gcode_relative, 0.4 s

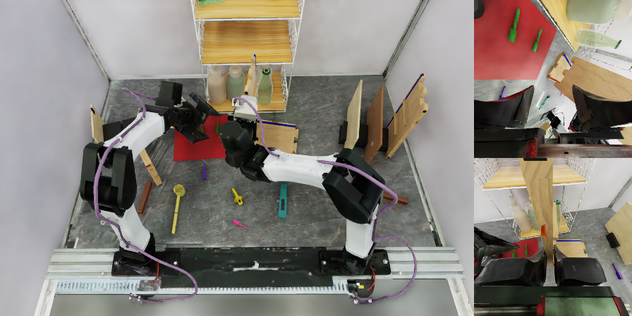R 392 0 198, 98 -17 -11, -17 -98 1, 12. L 413 120 129, 51 -47 -72, 47 -55 69, 82. Camera -189 12 955, 50 2 -87, 0 -100 -3

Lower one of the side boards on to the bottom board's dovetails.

T1 G91 G1 X0.6 Y-2.7 Z-9.1 A1.0 B-0.2 C-0.4 S0.0
T2 G91 G1 X0.4 Y-0.9 Z-0.4 A0.0 B0.0 C0.1 S83.6
